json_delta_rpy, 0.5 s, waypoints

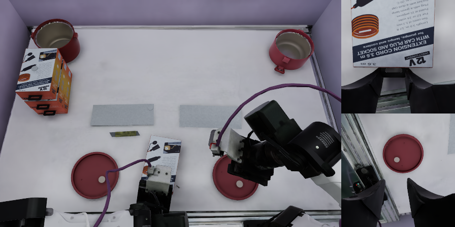R 146 -176 190, 8 35 -93, 97 -26 -2, 40. L 108 56 23, 70 -11 -71, -18 -98 -3, 38. Camera -2 28 854, 42 -3 -91, -3 -100 2

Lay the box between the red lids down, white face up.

{"right": {"grip": 0.48}, "left": {"position": {"x": 6.9, "y": -4.7, "z": -1.6}, "rotation": {"roll": -1.5, "pitch": -3.1, "yaw": -0.1}, "grip": 0.71}}
